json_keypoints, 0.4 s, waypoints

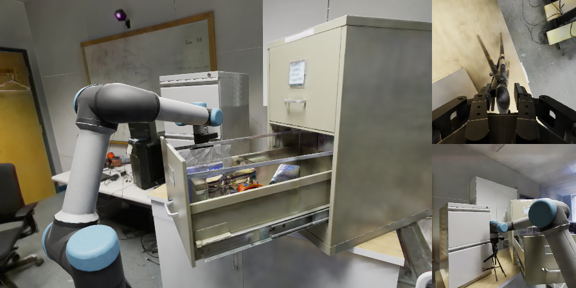R 648 119 234, 0 0 -100, -95 32 0, 30. Camera -245 -558 594, 81 54 -23, 54 -84 -5
{"arm": {"points": [647.4, 118.8, 354.3, 671.3, 110.9, 234.3, 623.7, 126.8, 234.3]}}

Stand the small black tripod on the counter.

{"arm": {"points": [647.4, 119.6, 348.7, 657.0, 116.5, 228.7, 638.0, 122.9, 228.7]}}
